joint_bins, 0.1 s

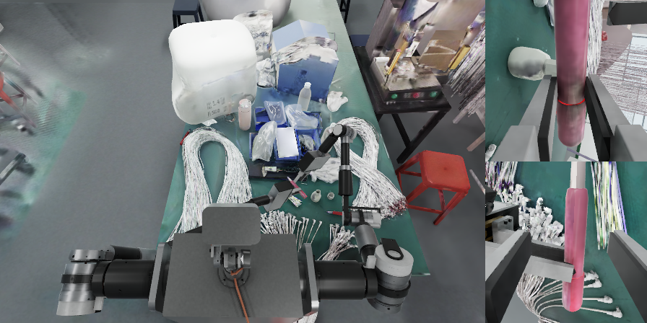R joints 144 -78 -93 -57 44 129 -22, 509 -278 156, -32 46 -83, 47 -68 -56, 41. L joints -102 -109 157 -74 7 28 -105, 464 -272 123, 42 -83 -37, 22 -30 93, 15. Camera -147 -21 1301, 55 0 -84, 1 -100 0

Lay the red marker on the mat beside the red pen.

128 128 128 128 128 127 128 112 128 128 128 128 128 128 128 36
